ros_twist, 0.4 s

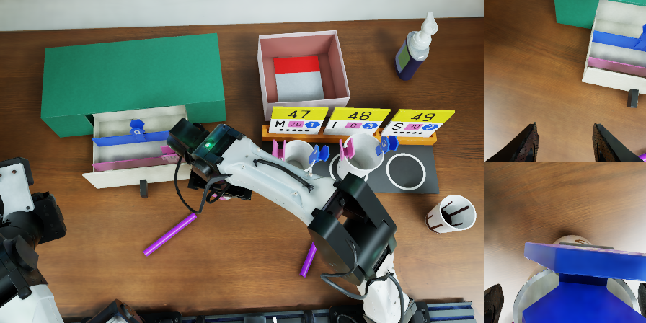R 293 57 59, 12 -2 -99, -23 -97 -1, 87. L 212 360 241, 60 17 -78, 29 -96 1, 36. Camera 26 38 897, 35 -2 -93, -4 -100 1

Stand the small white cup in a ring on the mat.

right_twist: {linear: {x: 0.001, y: 0.000, z: 0.002}, angular: {x: 0.00, y: -0.01, z: 0.00}}
right_gripper: {position: 0.082}
left_twist: {linear: {x: 0.000, y: 0.000, z: 0.000}, angular: {x: 0.00, y: 0.00, z: 0.00}}
left_gripper: {position: 0.037}
